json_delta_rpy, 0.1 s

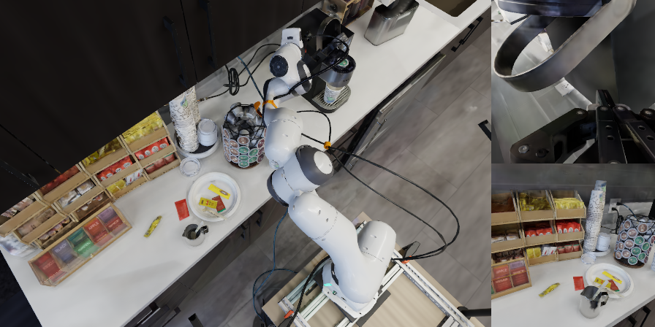R 754 -464 377, 37 -82 -43, 24 53 -81, 1. Camera 100 388 1344, 34 -28 -90, -63 -77 0

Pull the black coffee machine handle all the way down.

{"arm": {"grip": 0.00}}
